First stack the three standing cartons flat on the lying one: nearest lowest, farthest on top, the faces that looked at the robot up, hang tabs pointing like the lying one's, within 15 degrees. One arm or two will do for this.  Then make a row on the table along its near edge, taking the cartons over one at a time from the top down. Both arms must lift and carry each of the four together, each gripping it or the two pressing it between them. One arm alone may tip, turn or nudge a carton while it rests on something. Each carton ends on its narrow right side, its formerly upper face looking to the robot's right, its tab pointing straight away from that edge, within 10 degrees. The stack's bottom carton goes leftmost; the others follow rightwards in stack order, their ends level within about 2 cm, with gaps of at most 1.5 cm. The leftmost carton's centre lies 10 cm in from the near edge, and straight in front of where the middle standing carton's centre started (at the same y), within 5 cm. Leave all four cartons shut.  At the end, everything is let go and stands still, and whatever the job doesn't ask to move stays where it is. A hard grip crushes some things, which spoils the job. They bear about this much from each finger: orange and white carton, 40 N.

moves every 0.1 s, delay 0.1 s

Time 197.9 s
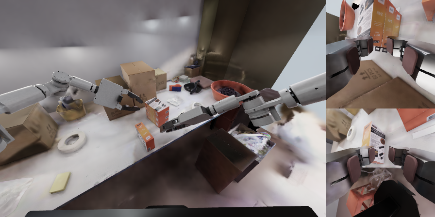C538 R499630363426565518564561547046e639512307 L455621413575561527458575449045e344561307 E500537

R503494511507498492500e481478491 L500496509
R504495512508499491500 L500497509501498499500
R504495512508499492500 L500496509
R504495511507499492500 L500496508501499499500
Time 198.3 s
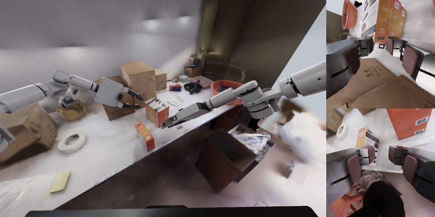C538 R501628369434571525570547554046e630503303 L455619417575559530460576450045e345561307 E500537

R505496511507498491500e467475485 L499496509501498499500
R504495511507498491500 L500496507
R504496511507499492500 L500496508501499500500
R504496511507499492500 L500496509501498499500
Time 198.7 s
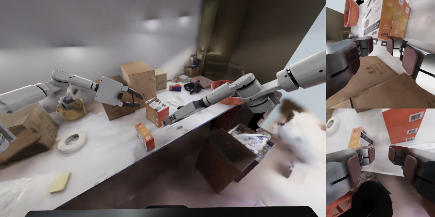C538 R503626373442576530574532559046e618494297 L454617421575558532462577449045e345561308 E500537

R504496510506499492500 L500497508
R502497507504499495500 L500498505501499500500
R502498506504499495500e487494493 L500498505
R503498507504499495500 L499498505501499499500
